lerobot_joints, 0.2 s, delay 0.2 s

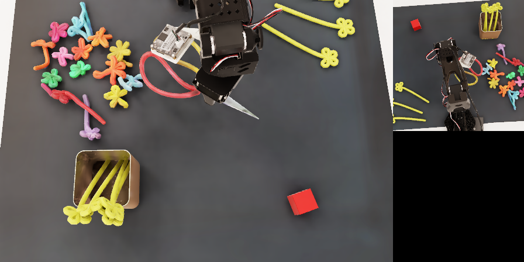R joints -11 8 2 81 -39, 207 34 64, 0 -1 -100, -86 51 -1, 16. Camera 385 14 561, -24 -1 -97, -4 100 0
{"j1.pos": -10.6, "j2.pos": 8.0, "j3.pos": 1.9, "j4.pos": 81.1, "j5.pos": -39.2, "grip.pos": 14}

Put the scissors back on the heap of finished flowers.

{"j1.pos": 6.0, "j2.pos": 5.8, "j3.pos": 2.0, "j4.pos": 82.2, "j5.pos": -25.1, "grip.pos": 0}
